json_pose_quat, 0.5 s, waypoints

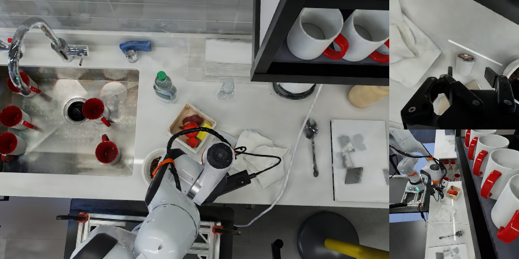R 282 -209 90, 2 0 -100, -42 91 -1, 63. Camera 158 -155 1413, 18 2 -98, 8 -100 0
{"arm": {"position": [0.282, -0.209, 0.090], "rotation": [0.010, -0.217, 0.976, -0.002], "gripper": 0.063}}

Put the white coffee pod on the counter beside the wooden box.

{"arm": {"position": [0.276, -0.208, 0.112], "rotation": [0.002, -0.208, 0.978, -0.001], "gripper": 0.062}}
